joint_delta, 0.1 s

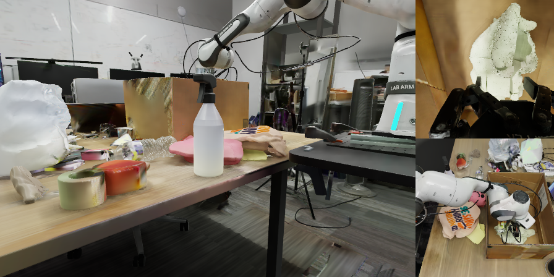R joints 7 58 2 -69 -3 133 7, 774 124 103, 9 5 -99, -5 100 4, 72. Camera -143 883 199, 74 -65 -18, -66 -75 0

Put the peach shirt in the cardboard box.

R507433494462485453492509
